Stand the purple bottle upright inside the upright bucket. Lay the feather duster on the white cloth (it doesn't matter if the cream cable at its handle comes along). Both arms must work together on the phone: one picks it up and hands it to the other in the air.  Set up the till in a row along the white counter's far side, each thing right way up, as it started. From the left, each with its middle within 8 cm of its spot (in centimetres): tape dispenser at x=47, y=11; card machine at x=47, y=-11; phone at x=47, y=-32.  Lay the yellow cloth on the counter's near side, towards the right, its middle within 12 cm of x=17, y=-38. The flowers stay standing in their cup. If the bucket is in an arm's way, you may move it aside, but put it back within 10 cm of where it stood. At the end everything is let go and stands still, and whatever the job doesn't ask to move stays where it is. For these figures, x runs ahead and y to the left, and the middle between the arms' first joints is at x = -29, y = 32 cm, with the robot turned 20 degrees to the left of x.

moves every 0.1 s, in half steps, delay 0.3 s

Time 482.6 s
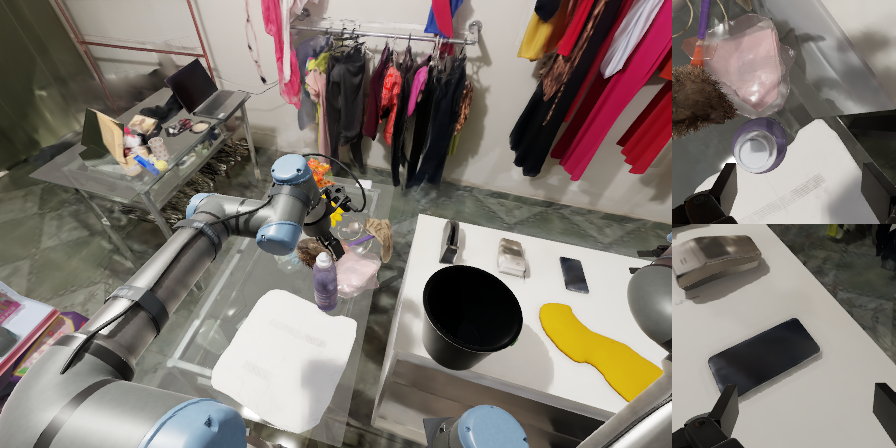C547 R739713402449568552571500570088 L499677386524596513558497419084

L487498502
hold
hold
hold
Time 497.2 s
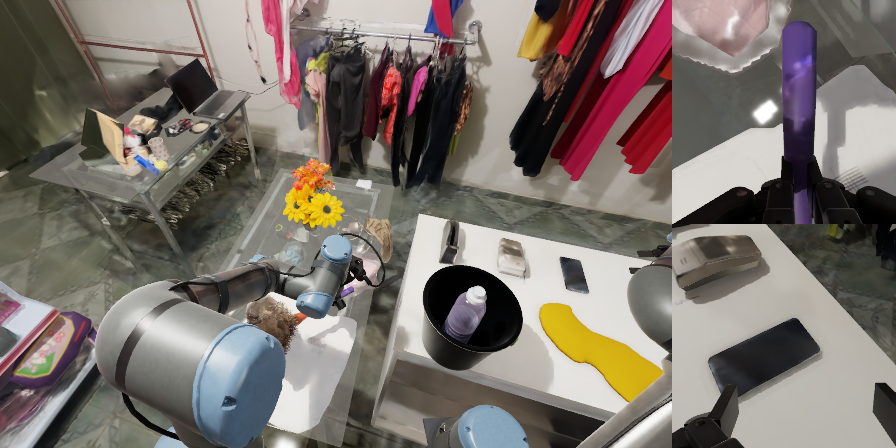C547 R739713402449568552571500570088 L498733374492599511555514418011

L474568432
L483562453
L489556470
L496544489
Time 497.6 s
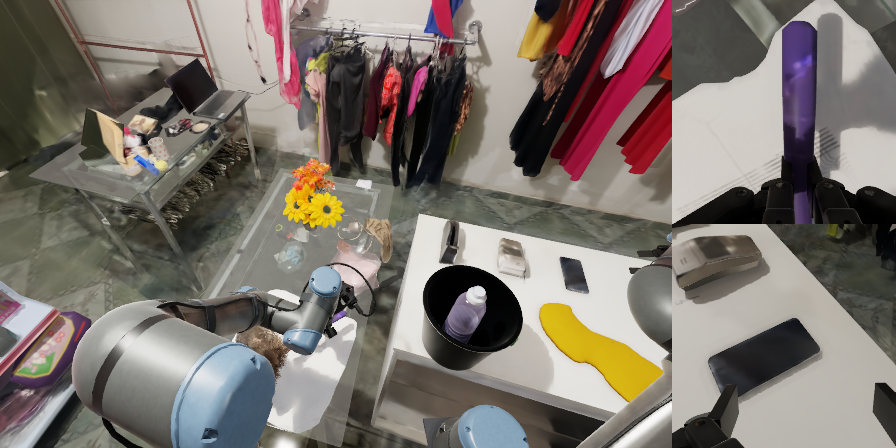C547 R739713402449568552571500570088 L492743358492599512555514418011

L498540493
L500522500500500500535
L500512500500500500535
L500502500500500500535
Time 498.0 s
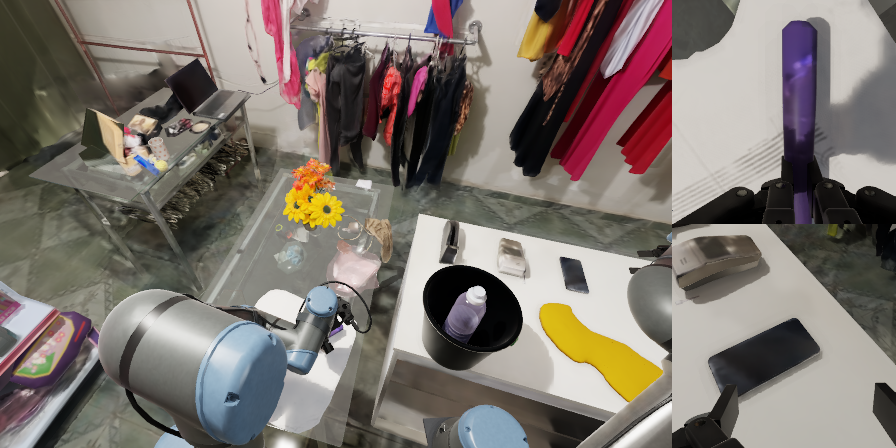C547 R739713402449568552571500570088 L490753353492599512555514418011

L500500500500500500523
L500500500500500500510
hold
hold
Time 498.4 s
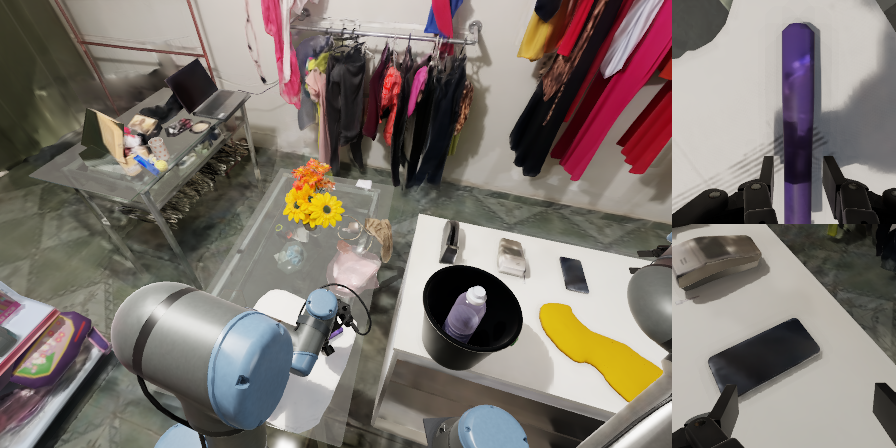C547 R739713402449568552571500570088 L490755353492599512555514418040

hold
L501484498
L503468497
L505438494498500499500
L505420494
L508396497495500496513
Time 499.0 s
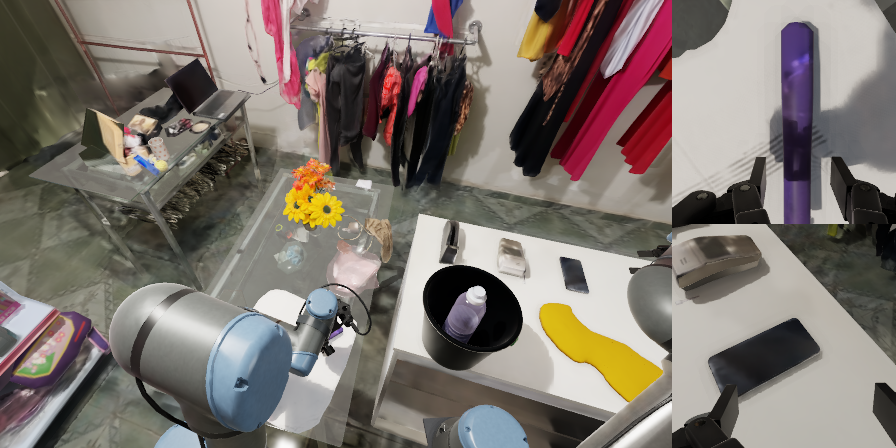C547 R739713402449568552571500570088 L490754353492599511555514418045

L507386498494500495513
L507374501491500492528
L506370502489498491517
L507380504489498491525
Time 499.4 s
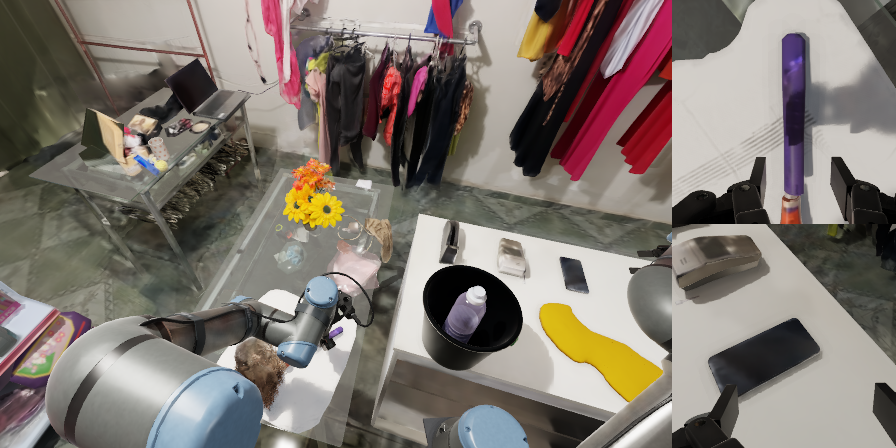C547 R739713402449568552571500570088 L491739352493599509555512417051

L506396502490500494513
L502428501493500496514
L500448503495500496505
L500476500
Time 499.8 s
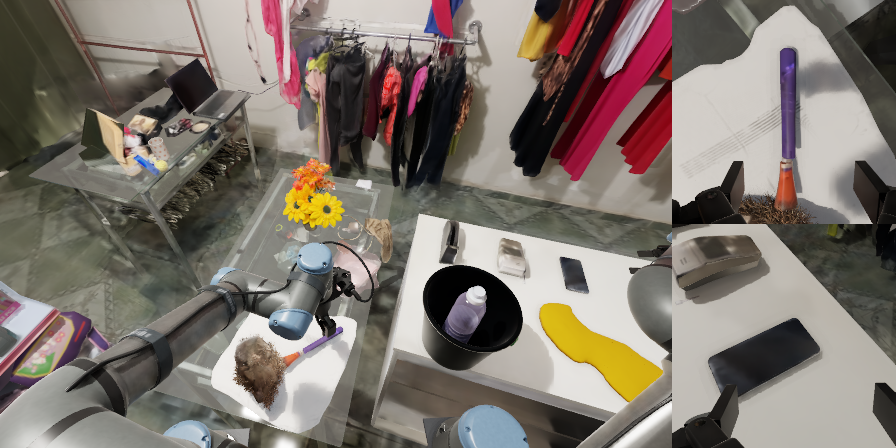C547 R739713402449568552571500570088 L493716352498600502556503417078

L502488501
hold
hold
hold
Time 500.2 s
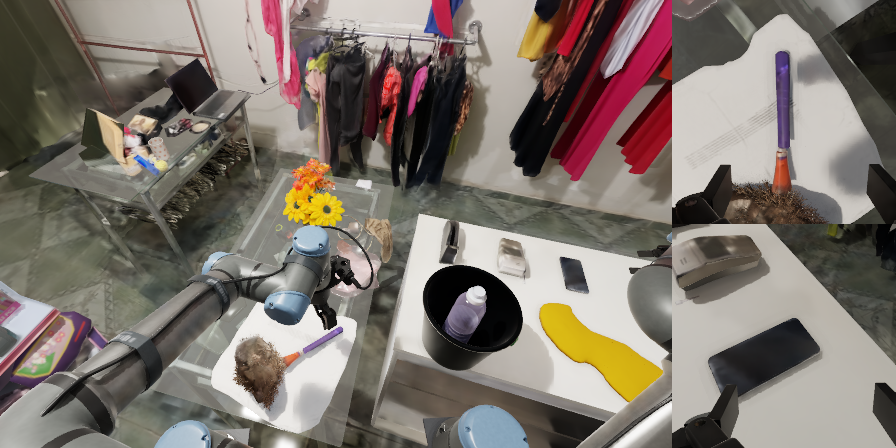C547 R739713402449568552571500570088 L493708352500600500556500417088

hold
hold
hold
hold
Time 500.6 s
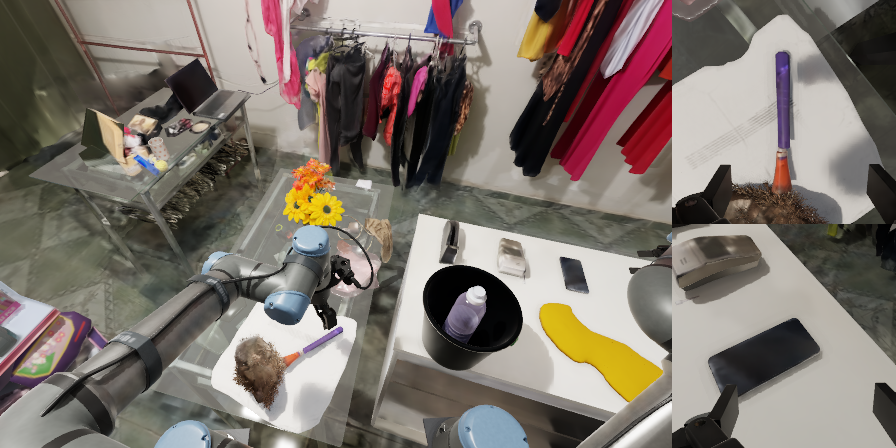C547 R739713402449568552571500570088 L493708352500600500556500417088

hold
hold
hold
hold
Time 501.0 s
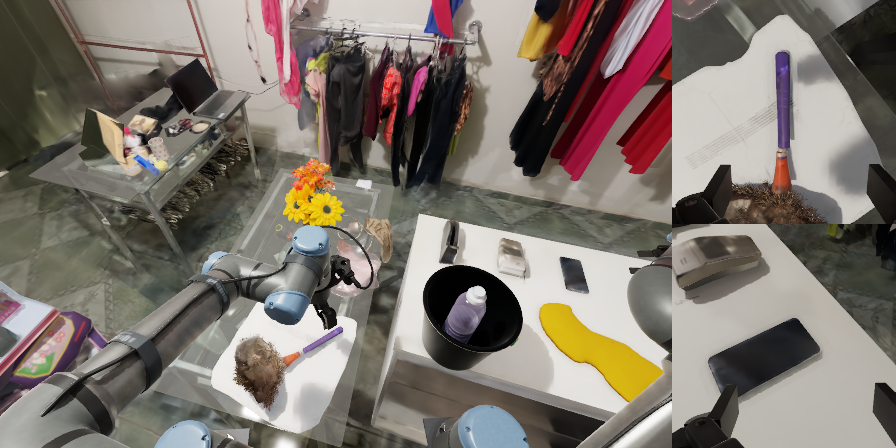C547 R739713402449568552571500570088 L493707352500600500556500417088

hold
hold
hold
hold
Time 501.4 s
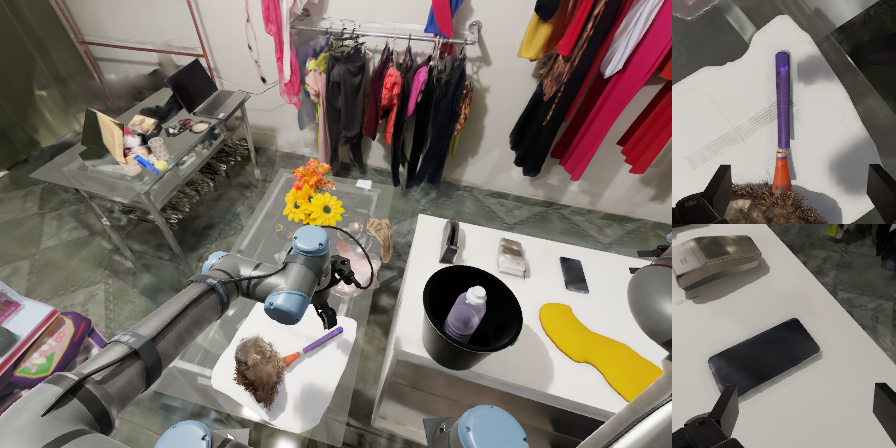C547 R739713402449568552571500570088 L493707352500600500556500417088

done
